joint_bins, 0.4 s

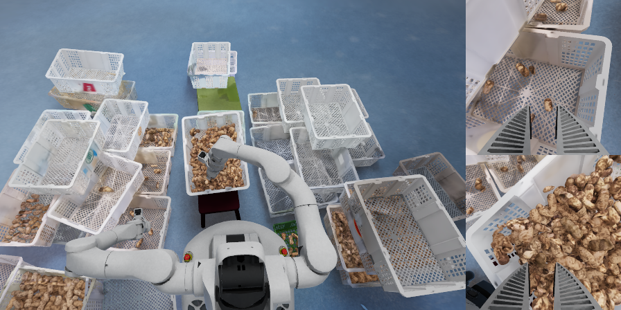R joints 49 3 -112 -59 111 -61 -7, 563 118 453, 21 17 -96, 82 -56 8, 41. L joints -52 87 160 -103 -100 7 28, 368 536 236, 35 22 -91, 16 -97 -17, 41. Camera -90 25 1659, 54 -2 -84, -5 -100 0

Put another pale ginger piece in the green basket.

121 140 120 146 115 133 145 91 128 128 128 128 128 128 128 91
